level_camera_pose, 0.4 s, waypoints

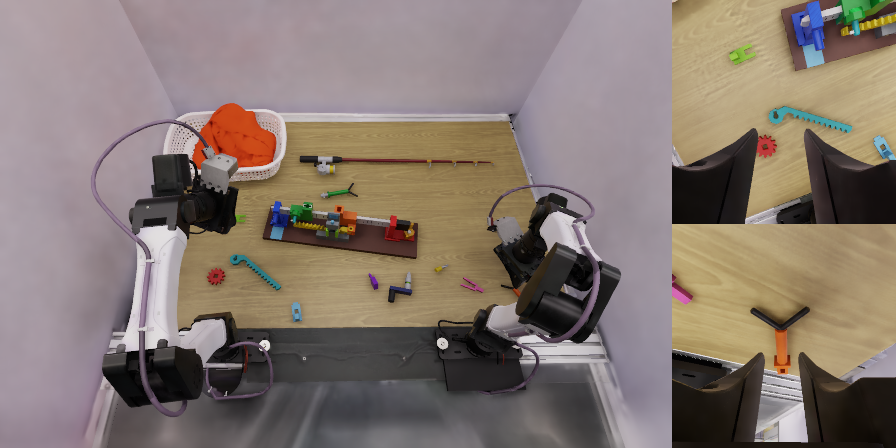R 471 887 339, 2 100 -1, 88 -2 47, 29. L -249 725 428, 25 76 60, 92 -1 -38, 41. Camera 938, 0 87 49, 100 -1 0
R618722335502600499588498547029 L438681357525576560592499462041

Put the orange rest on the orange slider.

R619728332502600498588500548029 L438681357525576559592500461042
